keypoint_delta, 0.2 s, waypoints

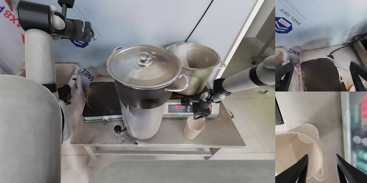R 318 622 431, -11 99 0, 16 1 99, 42. L -225 228 558, 17 49 85, 98 1 -20, 87. Base. Camera 759, 0 71 70, 100 0 0

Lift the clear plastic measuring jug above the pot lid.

R501509500500499495502500504 L500504500504501499495502501 B500500500
